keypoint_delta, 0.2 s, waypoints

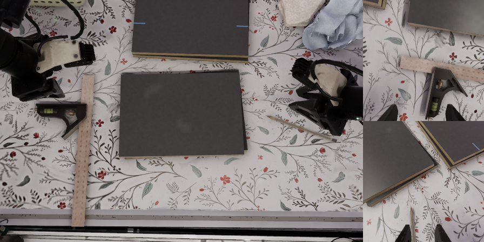R 208 792 289, -68 66 32, 47 5 88, 28. L -239 781 323, 32 95 4, 17 -1 -99, 52. Camera 875, -1 95 30, 100 1 0

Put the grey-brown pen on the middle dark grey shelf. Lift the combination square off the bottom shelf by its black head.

R513515480503506492492503487 L485511480473505489494505491
